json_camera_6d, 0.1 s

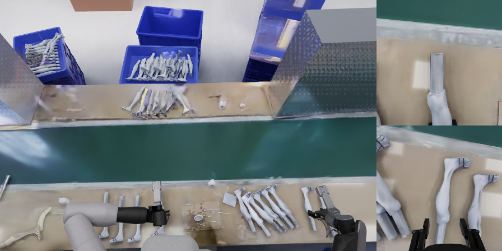R 639 428 1145, 9 16 98, 98 -18 -6, 51. L -139 466 1207, -3 36 93, 99 -12 8, 32. Camera 1309, 1 -49 -87
{"right": {"position": [0.639, 0.428, 1.145], "rotation": [-0.171, -0.971, 0.169, 0.981, -0.183, -0.058], "gripper": 0.051}, "left": {"position": [-0.139, 0.466, 1.207], "rotation": [-0.142, -0.925, 0.353, 0.989, -0.122, 0.078], "gripper": 0.032}}

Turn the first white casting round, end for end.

{"right": {"position": [0.639, 0.428, 1.145], "rotation": [-0.171, -0.971, 0.168, 0.981, -0.183, -0.058], "gripper": 0.051}, "left": {"position": [-0.138, 0.468, 1.210], "rotation": [-0.142, -0.925, 0.353, 0.990, -0.123, 0.076], "gripper": 0.000}}
